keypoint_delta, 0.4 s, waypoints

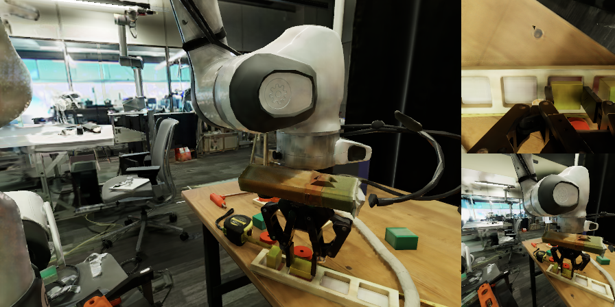R 108 262 361, 0 100 0, -85 0 53, 32. Camera 290, -1 21 98, 100 3 0

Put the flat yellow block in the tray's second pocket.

R500499500510501495490501506
